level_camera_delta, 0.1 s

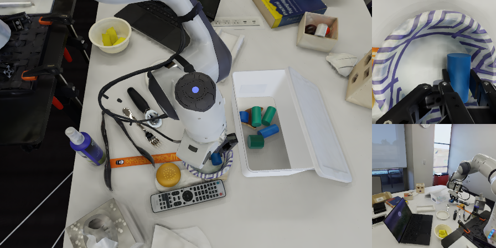R 85 658 235, 20 98 4, 96 -20 22, 29. Camera 689, 0 89 45, 100 0 0

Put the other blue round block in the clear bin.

R490466503500497500471
